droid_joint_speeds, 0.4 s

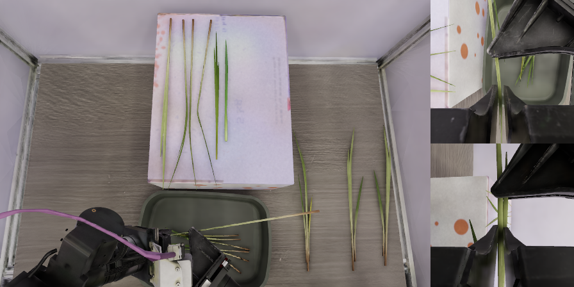R joints 65 70 45 16 16 -81, 236 31 281, 63 76 -14, 19 3 98, 6. L joints -32 81 94 -67 31 49, 238 77 290, 14 -70 -70, -99 -3 -16, 5. Camera 298 -5 851, 21 -2 -98, -1 -100 2

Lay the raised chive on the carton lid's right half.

[0.00, 0.00, 0.00, 0.00, -0.03, 0.00, 0.75, 0.00, 0.00, 0.00, -0.02, 0.00, 0.01, 0.97]
